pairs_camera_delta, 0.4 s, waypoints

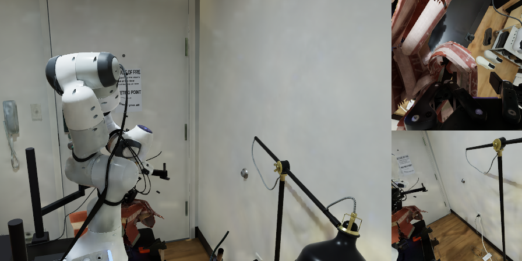R -321 300 1603, -37 89 27, -65 -46 60, 62. Camera 850, 0 -96 -26

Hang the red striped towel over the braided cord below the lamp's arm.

position x=-4 y=+15 z=+0 rotation rx=-1.3 ry=+0.6 rz=-2.0 grip=-1
